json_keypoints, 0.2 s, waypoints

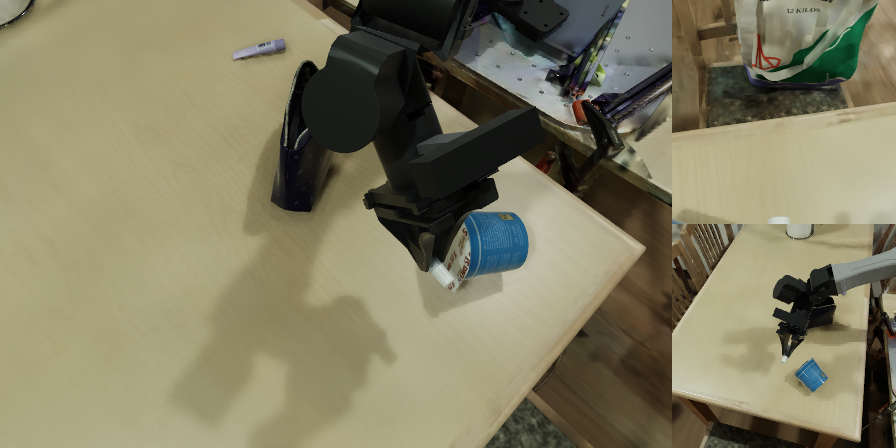R 479 251 121, 16 76 -63, 98 -17 5, 15. Camera 656 320 542, -28 -34 -90, -75 66 -2
{"arm": {"points": [458.9, 159.1, 196.2, 461.4, 253.6, 120.3, 495.8, 247.6, 121.9]}}

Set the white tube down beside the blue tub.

{"arm": {"points": [431.0, 146.8, 224.5, 428.7, 241.7, 149.6, 456.8, 239.2, 151.0]}}
